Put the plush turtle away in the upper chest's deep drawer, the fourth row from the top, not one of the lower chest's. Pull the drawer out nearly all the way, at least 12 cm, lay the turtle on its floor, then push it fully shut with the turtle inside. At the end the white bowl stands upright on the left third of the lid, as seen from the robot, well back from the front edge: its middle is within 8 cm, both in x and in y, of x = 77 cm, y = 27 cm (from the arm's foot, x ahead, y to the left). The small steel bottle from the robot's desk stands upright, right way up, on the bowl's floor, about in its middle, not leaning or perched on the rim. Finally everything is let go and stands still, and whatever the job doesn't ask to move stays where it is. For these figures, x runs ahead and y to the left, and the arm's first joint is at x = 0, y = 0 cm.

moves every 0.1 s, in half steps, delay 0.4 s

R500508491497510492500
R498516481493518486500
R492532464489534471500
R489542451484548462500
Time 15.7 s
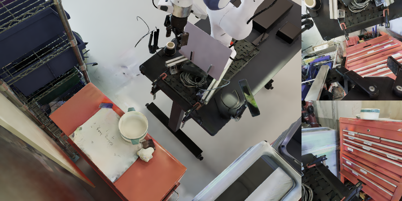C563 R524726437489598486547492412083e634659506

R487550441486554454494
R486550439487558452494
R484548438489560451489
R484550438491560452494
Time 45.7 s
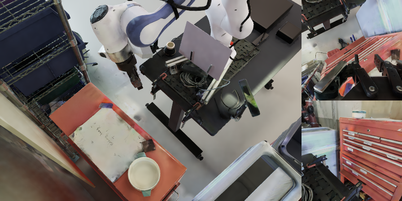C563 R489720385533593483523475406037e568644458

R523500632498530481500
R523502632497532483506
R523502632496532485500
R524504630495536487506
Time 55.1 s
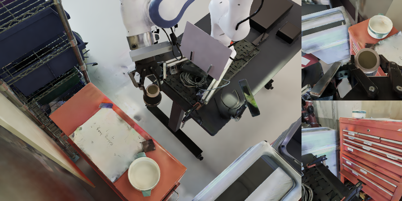C563 R501705359524572435406501466053e586640467

R478520365499512502490
R485522370499510502490
R489524376500510500490
R494522403499510502490
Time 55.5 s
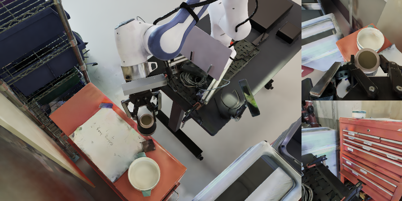C563 R496708330520572434404502472053e570644455

R499518420499508502490
R499516458
R496518480
R494510499
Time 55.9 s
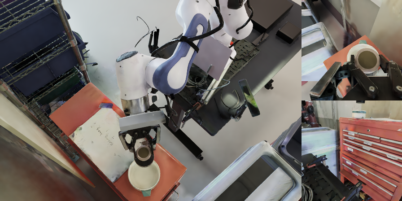C563 R494714303515572432402501479053e559653441

hold
R500494500
R500496500
hold
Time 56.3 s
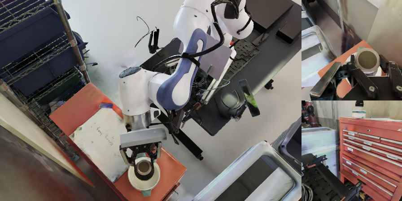C563 R494719295513572432402501482053e556658435

hold
hold
hold
hold
R500516500
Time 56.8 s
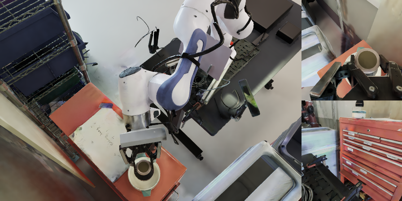C563 R494719295513572432402501482053e556658435

R500532500
R499554497
R498562495
R497560497
R498550499
R500536500
